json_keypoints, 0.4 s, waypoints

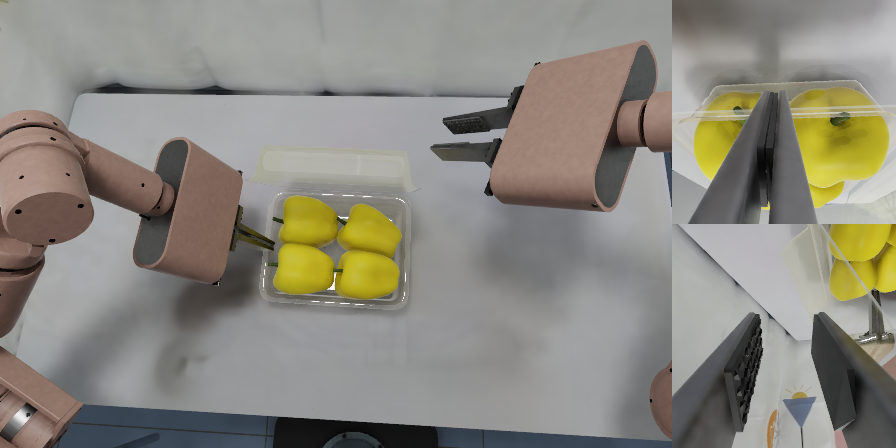R 535 -109 212, 26 65 -71, -93 37 0, 27. L 441 129 59, -4 -43 -90, 100 -9 -1, 0. Camera 292 -22 711, 27 7 -96, 5 -100 -6
{"right": {"points": [503.6, -187.6, 297.2, 556.9, -117.9, 212.0, 512.8, -100.4, 211.9]}, "left": {"points": [446.6, 180.4, 167.2, 451.4, 128.5, 58.7, 431.4, 130.3, 58.8]}}

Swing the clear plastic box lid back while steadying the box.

{"right": {"points": [494.6, -194.0, 288.7, 531.8, -117.4, 203.6, 512.9, -110.9, 203.6]}, "left": {"points": [445.1, 179.9, 166.9, 450.5, 128.6, 58.1, 430.6, 130.1, 58.3]}}
